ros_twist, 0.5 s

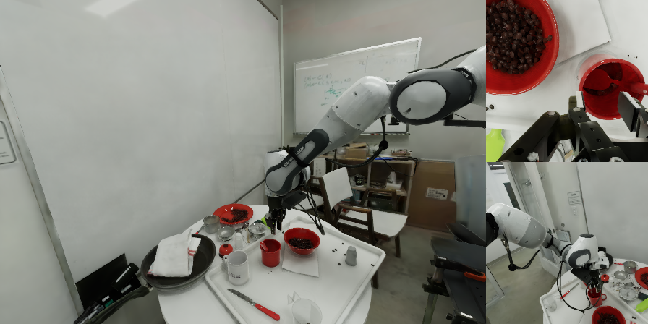R 698 -110 152, 0 2 -100, 17 98 2, 36. Camera 392 565 649, 54 -80 -25, -84 -55 -6

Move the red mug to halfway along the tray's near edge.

twist: {linear: {x: 0.006, y: -0.007, z: -0.015}, angular: {x: 0.00, y: 0.00, z: 0.00}}
gripper: {position: 0.036}
